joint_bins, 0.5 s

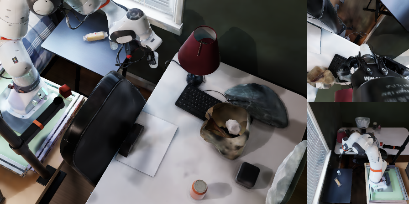R joints -34 22 -15 -128 9 163 7, 462 391 65, 21 12 -97, -47 88 1, 44. Camera 907 -527 1541, -20 42 -88, 90 44 0

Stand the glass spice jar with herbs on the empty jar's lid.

144 107 151 95 117 143 107 58
